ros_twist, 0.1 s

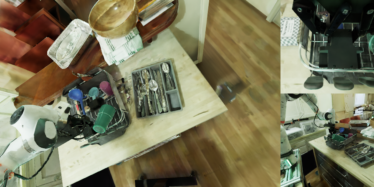R 568 169 126, -4 -2 -100, 29 -96 1, 46. Camera 432 -375 766, 34 29 -89, -12 -93 -34

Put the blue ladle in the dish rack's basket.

twist: {linear: {x: 0.009, y: -0.001, z: -0.008}, angular: {x: -0.02, y: 0.06, z: 0.00}}
gripper: {position: 0.006}
